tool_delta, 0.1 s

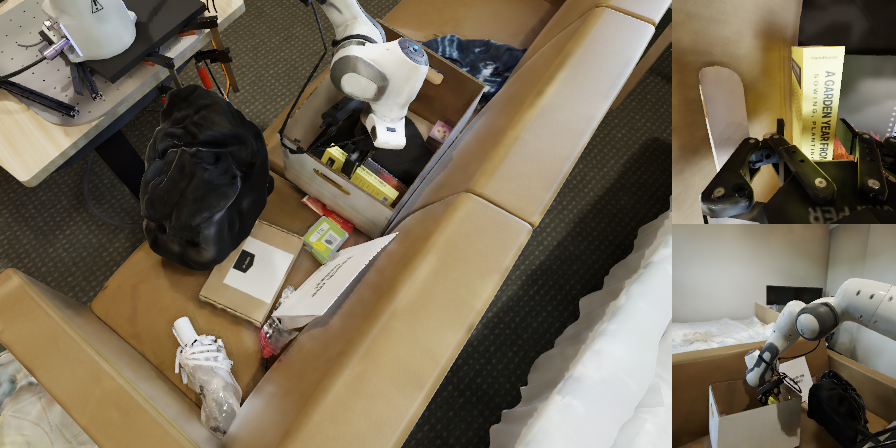R 38 886 589, -30 94 -15, 52 29 80, 60. Camera 1029, 0 89 45, 100 0 0

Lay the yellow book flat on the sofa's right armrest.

R498505509500500500460
